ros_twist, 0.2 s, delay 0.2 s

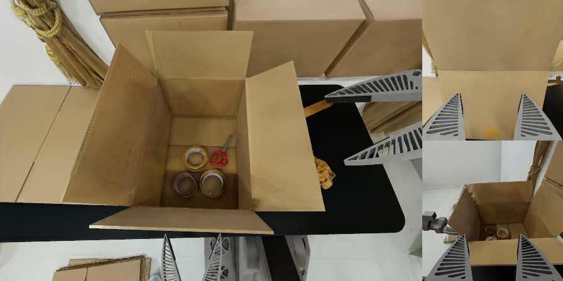R 456 29 451, 1 80 -60, 100 -5 -5, 105. L 275 284 202, 99 1 -15, 1 -100 0, 120. Camera 321 238 698, 40 0 -91, 0 -100 0

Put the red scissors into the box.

right_twist: {linear: {x: -0.002, y: -0.001, z: 0.000}, angular: {x: 0.00, y: 0.00, z: 0.00}}
right_gripper: {position: 0.106}
left_twist: {linear: {x: 0.000, y: 0.000, z: 0.000}, angular: {x: 0.00, y: 0.00, z: 0.00}}
left_gripper: {position: 0.120}
